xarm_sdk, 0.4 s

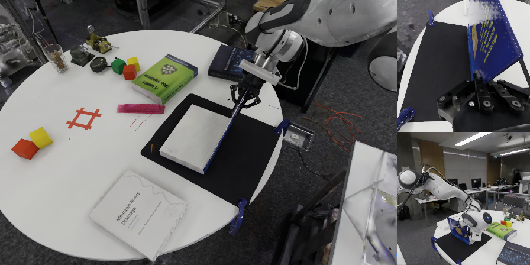R 594 -143 96, 13 69 -71, 99 -1 17, 4. Camera 426 440 765, 29 -52 -80, -87 -49 0
arm.set_servo_cartesian([593.9, -143.1, 96.3, 166.6, -43.1, 98.6])
arm.set_gripper_position(40)

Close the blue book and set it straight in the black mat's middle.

arm.set_servo_cartesian([565.0, -122.4, 116.6, 180.2, -46.6, 68.9])
arm.set_gripper_position(0)
